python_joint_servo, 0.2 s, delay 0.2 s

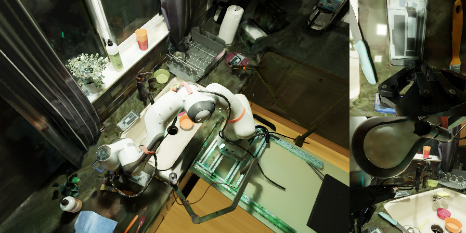R joints 40 42 21 -89 -19 128 53, 596 -374 21, 0 0 -100, 97 25 0, 13. Camera 652 64 1182, -41 -32 -85, -62 79 0
arm.servo_j([0.705, 0.735, 0.374, -1.557, -0.333, 2.240, 0.925])
arm.gripper.move(0.013)

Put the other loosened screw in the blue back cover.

arm.gripper.move(0.000)
